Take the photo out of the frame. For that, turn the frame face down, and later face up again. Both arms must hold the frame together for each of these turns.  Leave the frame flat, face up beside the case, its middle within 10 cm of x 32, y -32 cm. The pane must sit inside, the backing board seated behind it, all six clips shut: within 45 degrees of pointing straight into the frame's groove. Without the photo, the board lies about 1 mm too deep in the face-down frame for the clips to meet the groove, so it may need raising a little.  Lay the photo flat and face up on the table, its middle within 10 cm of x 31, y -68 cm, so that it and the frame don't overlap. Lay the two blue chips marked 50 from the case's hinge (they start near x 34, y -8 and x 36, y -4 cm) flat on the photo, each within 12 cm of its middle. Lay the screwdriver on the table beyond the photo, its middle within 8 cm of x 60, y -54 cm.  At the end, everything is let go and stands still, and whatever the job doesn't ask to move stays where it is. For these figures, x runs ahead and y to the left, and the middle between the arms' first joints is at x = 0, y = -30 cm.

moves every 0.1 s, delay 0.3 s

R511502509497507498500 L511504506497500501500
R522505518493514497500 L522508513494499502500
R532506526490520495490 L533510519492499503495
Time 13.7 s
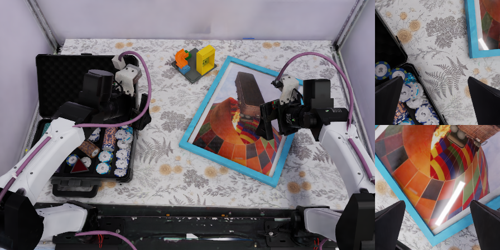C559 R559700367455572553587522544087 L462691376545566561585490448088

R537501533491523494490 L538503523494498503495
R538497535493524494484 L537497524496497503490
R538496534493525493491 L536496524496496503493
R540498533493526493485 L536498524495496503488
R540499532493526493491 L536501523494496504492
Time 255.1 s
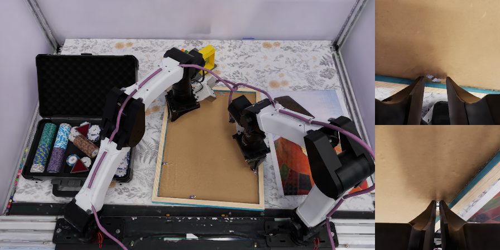C559 R550728347504600501595496531007 L486728394501600494521494402029

R503501493497501499493 L505482508507511497500
R502501493497501499493 L505482508506508498500
R503501493497501499493 L505482508506506498500
R503501493497501499493 L505481508506506497500
R503501493497501499493 L505482508506504497500
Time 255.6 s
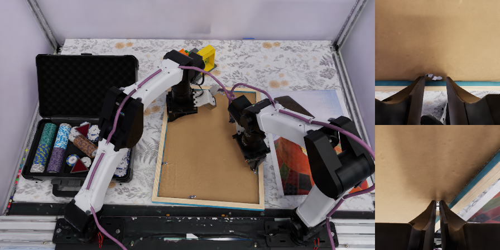C559 R550728347504600501595496530007 L485728394500600494505494400029

R503501493497501499493 L505482508506503497500
R503500493497501499493 L505483507505501497500
R503500493497501499493 L504484505504500498500
R503500493497501499493 L503487503503499498500
R503500493497500499493 L503492501
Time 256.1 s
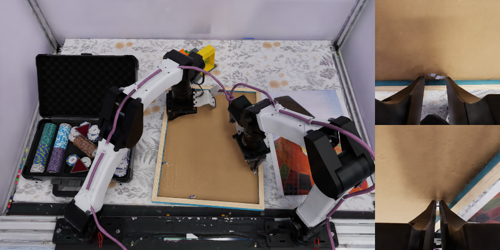C559 R550728347504600501595496530007 L485726395500600497500497400029

R503500493497500499493 L502497499
R502500493497500499493 L501501498
R502500494 L501502497
R502500494 L501503497
R502500494 L501503498
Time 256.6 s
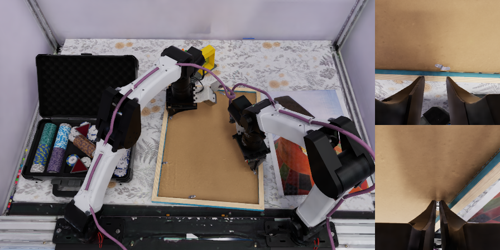C559 R550728347504600501595496530007 L486723397502600501500501400029

R502500494 L501503498
R502500494 L501503498
R502500495 L501503498
R502500495 L501503498
R502500495 L501503498
R502500495 L501503498
R502500495 L501503499
R502500495 L498508495498500500506
R502500495 L496512492497499501506
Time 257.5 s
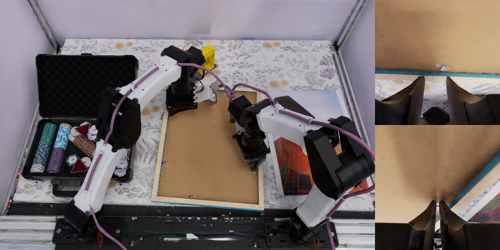C559 R550729347504600501595496530007 L486722397502600501500501400029

R502500495 L495513490497499501500
R502500495 L497511494
R502500495 L500509499
R502500495 L499511499
R502500495 L498512499
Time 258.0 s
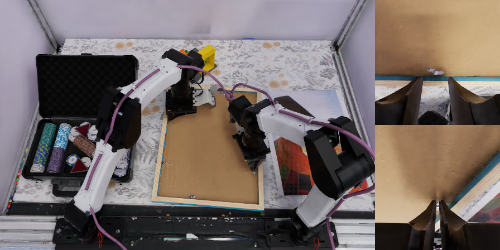C559 R550728347504600501595496530007 L485725394501600497501497400035

R502500495 L498512499
R502500495 L498512500
R502500495 L498514500
R502500495 L498514500
R502500495 L498513500
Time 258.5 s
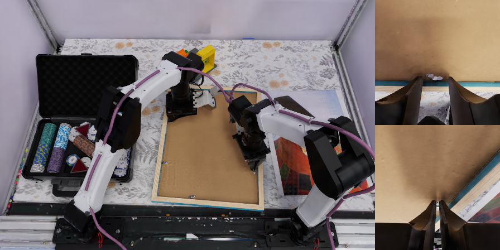C559 R550728347504600501595496530007 L486727394502600497501497400035

R502500495 L498513500
R503500495 L498513500
R503500495 L498513500
R502500495 L498513500
R503501495 L498513499
R503501496 L497512499
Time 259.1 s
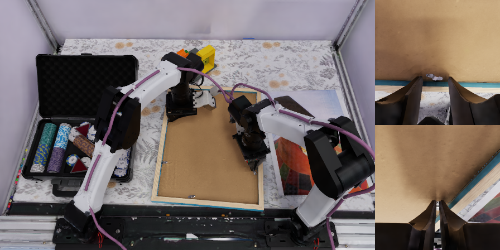C559 R550728347503600501596497529007 L486727394503600498501498400035

R503501496 L497511499
R503501496 L497511499
R503501496 L497511499
R503501496 L497511499
R503501496 L497511499
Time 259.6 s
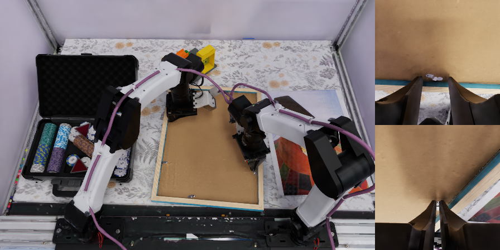C559 R550728346503600500596497529007 L486728395503600499501499400035

R503501496 L497511498
R503501496 L497511498
R503501496 L497511498
R503501496 L497511498
R503501496 L500508498
R503501496 L503506498
R503501496 L503509498
R503501496 L503512498
R503501496 L502515498
R503501496 L502515498
R503501496 L502514498
R503501496 L502515497498501502500
R503501496 L502514497498501502500
R503501497 L502514497497501502500
R503501497 L501515497497501502500
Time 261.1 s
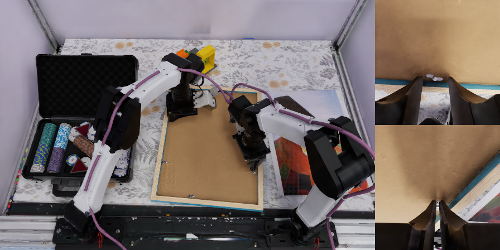C559 R549728346503600500596497529007 L486728395503600500502500400035

R504501497 L501514497497501501500
R504501497 L501513496497500501500
R504501497 L501513496497500500500
R504501497 L501513496497500500500
R504501497 L501513496497500500500
R504501497 L501513496497500500500
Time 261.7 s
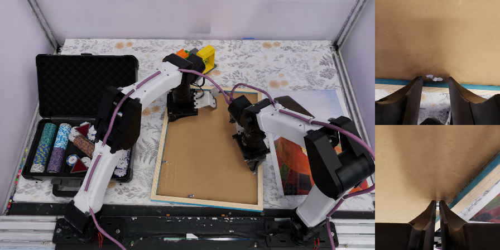C559 R549728346503600500596497529007 L486728395502600501502501400035

R504501497 L501513496496500500500
R504501497 L501513496496500500500
R504501497 L501513496496500500500
R504502497 L501513496496500500500
R504502497 L501512496497500500500
R504502497 L500509497497496500500
R504502497 L499506498497491500500
R504502497 L498503499498487500500
R504502497 L497500499498484500500
R504502497 L496500499497480500500
R504502497 L497501500497475500500
R504502497 L497501500497472500495
R504501497 L498501500496470500495
R504501497 L497501501496469500492
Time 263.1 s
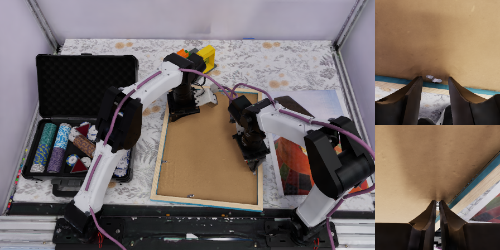C559 R549728346503600500596497529007 L487728395502600502518501402035

R504501497 L496501502496469499495
R504501498 L494501502496469500494
R504501498 L493501502496469500500
R504501498 L492501502496468500494
R504501498 L491502501496468500500
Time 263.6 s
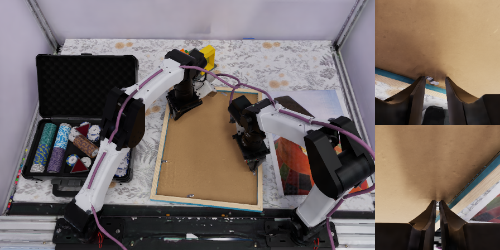C559 R549728346503600499596498528007 L488728396502600502548501412026

R504501498 L490502501496468500494
R504501498 L489502500495468501500
R504501498 L488502500495468501494
R504501498 L488502499495469501500
R504501498 L488503499495469501494
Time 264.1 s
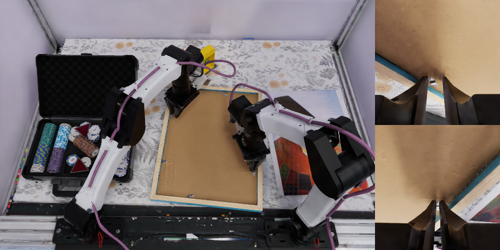C559 R549728346503600499596498528007 L488728398502600502575499434018

R504501498 L488503498495469501500
R504501498 L488505498495476502486
R504501498 L490506497495484502488
R504501498 L492506496496491502493
R504501498 L491505496496495502493
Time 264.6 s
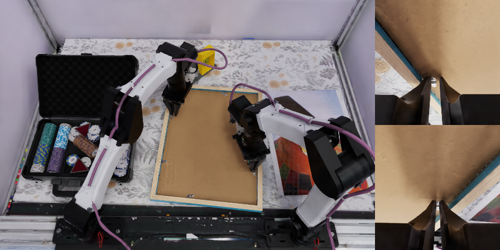C559 R549728346503600499596498528007 L486728399503600501591498459009

R504501498 L491505496496496502493
R504501498 L491506497496497502493
R504501498 L492505496496497502494
R504501498 L492505496496498502494
R504501498 L493505497497499502493
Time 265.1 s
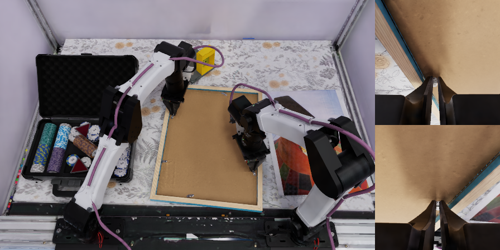C559 R549728346503600499596498528007 L486728399503600501594498467007

R504501498 L493505498497499502494
R504501498 L493505498497499502493
R504501498 L493505498497499502494
R504501498 L493505498497499502493
R504501498 L493505498
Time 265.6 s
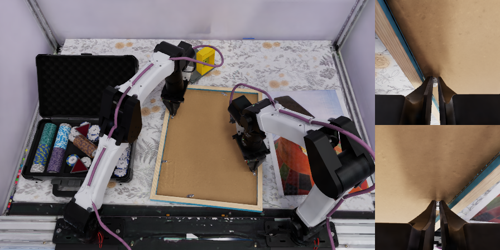C559 R549728346503600499596498528007 L486728399503600501595497468007

R504501498 L493505498
R504501498 L493505498
R504501498 L493505497
R504501498 L493505498
R503497497499501498493 L497501500499501501493
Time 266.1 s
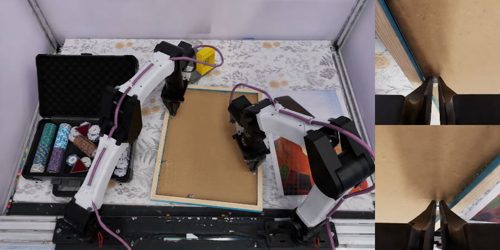C559 R549728346503600499596498528007 L486728399503600500595497469007

R502492495500503498493 L502496503500502501493
R502491495499496498493 L502495503501510500493
R502490496499488498493 L501493502502517500493
R502490497499481498493 L498493500503523501493
R502491497499475498493 L499493500503529501493
R502491497499471498493 L499492500503531502493
R502492497499470498493 L499490500503532502493
R502492497499470498493 L499490501503532502493
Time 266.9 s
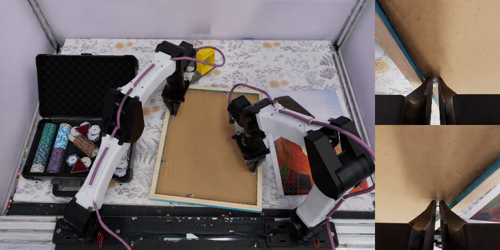C559 R549727345502600498594498535007 L487729399504600498590496458007

R502492497499470498493 L499490502504533502493
R502492497499470498493 L499490502504533502493
R502492498499470498493 L498490502504533501493
R503494498499474498493 L497490501503533502493
R503496498500478498493 L498489501503534502493
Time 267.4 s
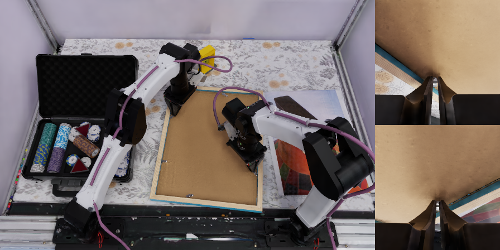C559 R548727345503600498579499561007 L487729399503600498572496431007

R503498499500483498493 L497489502503530502493
R504499499500485499493 L497491502503527502493
R504501499500487499494 L496492502503520502493
R504502499501488499494 L496493502503517502493
R503504499501488499494 L497495503504515501493
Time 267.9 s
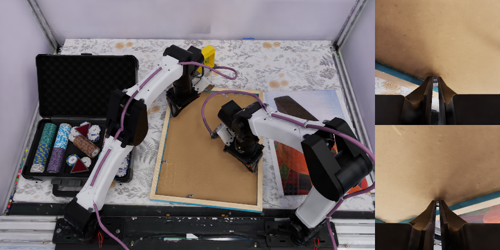C559 R548727344503600498564500577007 L488730398503600497550496414007

R503505498501488498494 L497496504504515501493
R503504498500483498494 L497498504504514501493
R502503497500477498494 L498499505503514501493
R502503497500473499493 L498498504504519501493
R502503497500471499493 L498497504504524501493
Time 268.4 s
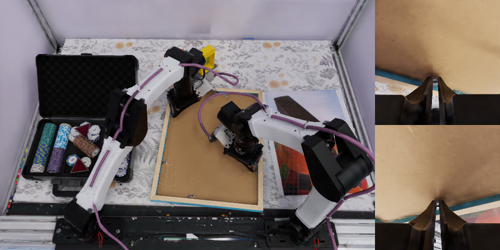C559 R548727345503600498555500583007 L488730397503600497539496408007

R503503498500478499493 L498497503504529501493
R503503498500485499493 L498498504504531501493
R503502499500491499493 L498498504503524501493
R503503498500494499493 L498498505503517500493
R503502498500496499493 L498498506503511500493
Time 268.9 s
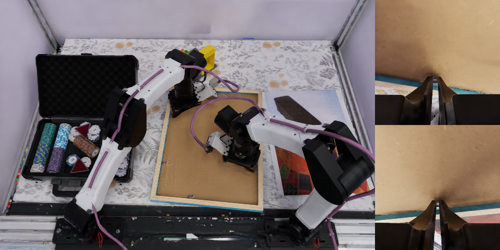C559 R547727344504600499533500595007 L488729397502600498518497402007

R503503499500497499493 L498498506503508500493
R503503498500497499493 L498498506503506500493
R503503498500497498493 L498498506503506500493
R503503498500497499493 L498498507503505500493
R503503498500497498493 L498498507503505500493
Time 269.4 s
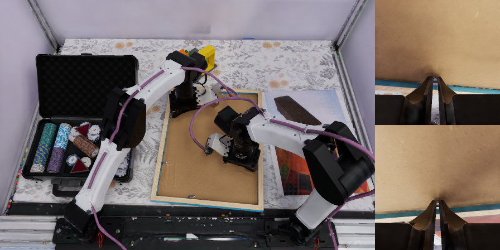C559 R547727344504600499530500595007 L488729396502600497508497400007

R503503498500497499493 L498498507503505500493
R503503498500497499493 L498497506503505500493
R503503498500497499493 L498498506503505500493
R503503498 L498497507503505500493
R503503498 L498497506503505500493
R502501498500498498514 L499496506503505500514
R501500499500498499510 L500494506503505500509
R501500499500498499509 L499494506503504500508
R501500503 L500495510504504500500
R502488503502498498500 L500483510504504500500
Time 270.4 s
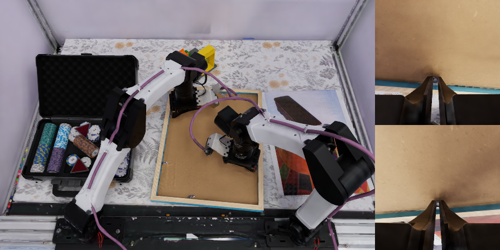C559 R547727343503600497529502596017 L488729395502600496507496400016

R502477503502498498500 L500471510504504500500
R502468503502498498500 L499462510505504499500
R499460506503498500500 L498454508506504498500
R495464511506498502500 L495457504506503499500
R494471513508498503500 L496464503505503499500
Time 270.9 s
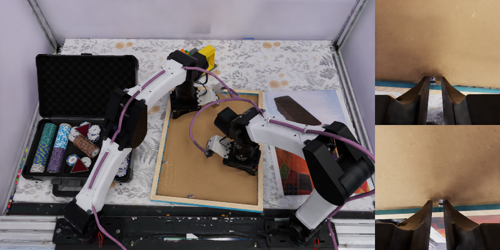C559 R549726341506600493529505595017 L489729397502600497507497400016

R492477516509498504500 L496468504505503499500
R490480519511498505500 L497469505506503499500
R488481521512498506500 L498469507507503498500
R487482522512498506500 L498471507506503498500
R488483520511498506500 L498472507506503498500
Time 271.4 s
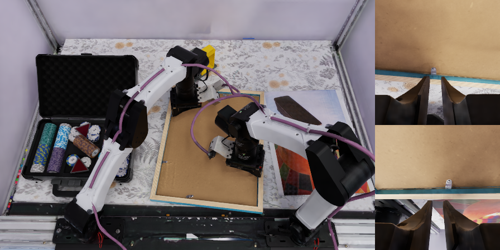C559 R551722338510599488530509595017 L489725397502600496506496400016

R492489514508499504500 L499473506506502498500
R497497508505499502500 L499480503505501499500
R499501504 L499488502503500499500
R499502502 L500497501
R499502501 L500505500
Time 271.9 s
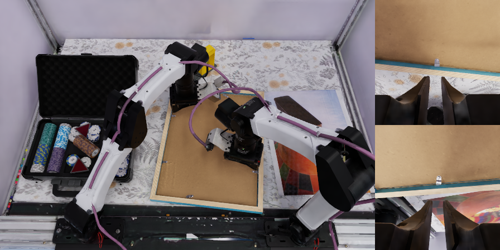C559 R548716343505600496529502596017 L489720398503600500504500400016

R499502500 L500507500
L500507500
R501502499 L500507499
R501502498 L500507499
R502502498 L499507499
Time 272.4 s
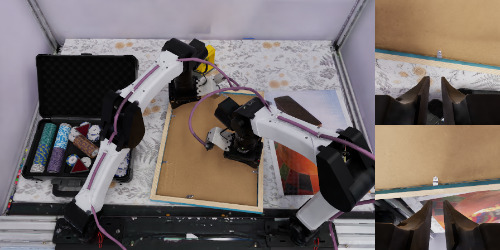C559 R547716344504600499528500596017 L489716398504600503503503400016

R502502498 L499507498
R502501498 L499507498
R501501498 L499506499
L500505499
L500504500
L500504500
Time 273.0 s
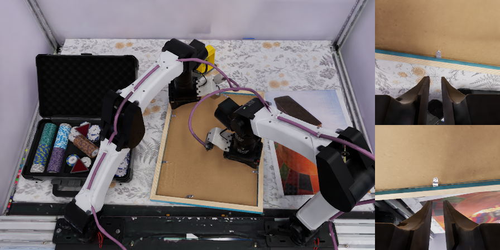C559 R547717344504600498528500596017 L488717398503600502503502400016

L500504500
L500503500
hold
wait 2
R502497511506505501500 L498498488500494500500
R503494523512509503500 L496497475499487500500
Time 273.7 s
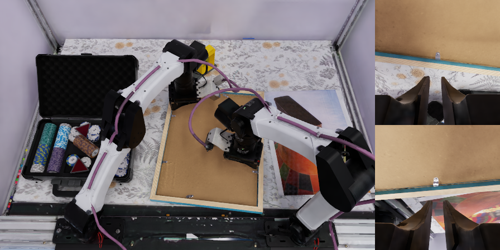C559 R548717343505600498528500596017 L488718398503600501503501400016

R504491534518514505500 L494493462500481499500
R504490541521517507500 L499477463505477496500
R503491544522519508500 L508468464509475494504
R501493546522520508500 L514470464510475494500
R498494547523521509506 L516479460508474495506
R495494548523521510506 L515487458505473496500
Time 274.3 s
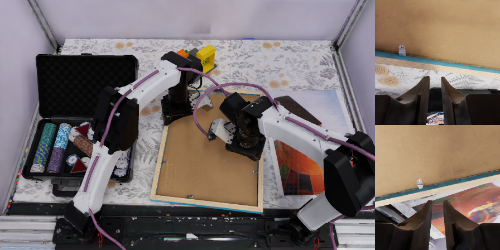C559 R549714352500599514539487591017 L481721384497600493524494403016

R493494548524521511507 L516489459505473497505
R491494549524521512500 L517488459505472496500
R490494550525522513500 L518488458505472496505
R490493551525522514500 L518487457505472496500
R490492551525522515500 L518488458505472496506
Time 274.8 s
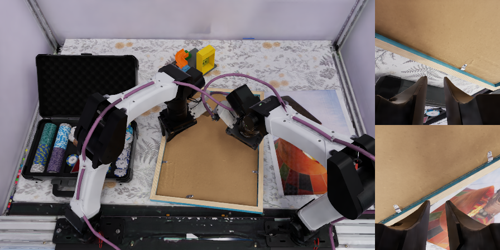C559 R548714365496593536558473577025 L483719366497600494551496414024

R490492552524522516500 L517489457505472496500
R490493552524523516507 L517490457504471497505
R490494552523523517507 L516490456504471497500
R490496551523522517507 L518493457504471497500
R491496551523522518500 L518495457504471497500
